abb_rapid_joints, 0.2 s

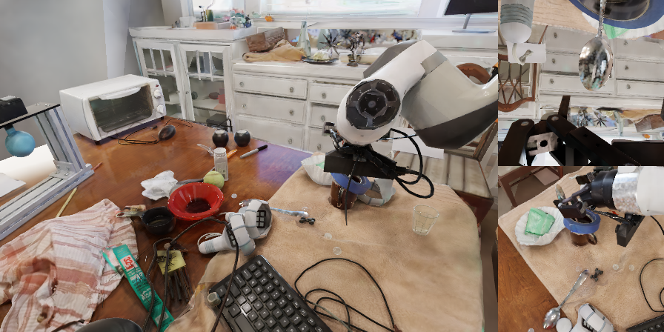R joints 29 4 -27 -141 -78 123 137, 494 -164 200, 19 -83 -53, 97 24 -1, 87. Camera 373 514 513, 47 -71 -53, -84 -53 -3
MoveAbsJ [28.6,4.1,-27.3,-141.0,-78.4,123.3,136.8], vmax, fine, tool0;
g_MoveTo 87.1;

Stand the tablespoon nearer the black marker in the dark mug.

MoveAbsJ [30.0,0.1,-25.8,-142.0,-74.5,119.3,133.6], vmax, fine, tool0;
g_MoveTo 87.7;
